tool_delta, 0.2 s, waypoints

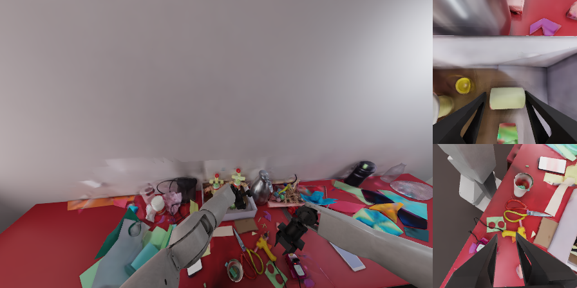R 291 694 199, -41 86 -29, -58 0 82, 34. L 200 863 511, 52 85 7, 12 1 -99, 68. Base. Camera 894, 0 55 84, 100 0 0

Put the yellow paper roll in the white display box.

R500501500499500499501 L503502497499500499501 B500500500
